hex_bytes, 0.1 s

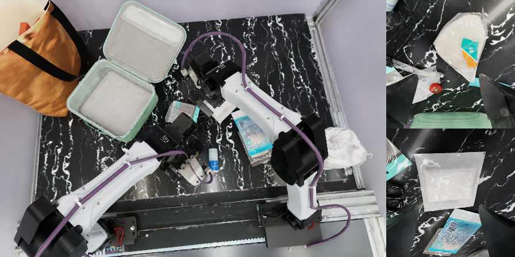R 86 715 263, -1 98 22, 68 -16 71, 86. L -52 703 82, 26 96 -10, -65 10 -75, 87. Camera 768, 0 97 23, 100 0 0

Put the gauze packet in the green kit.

80080080080080080000980A7F781E7D67F8818000
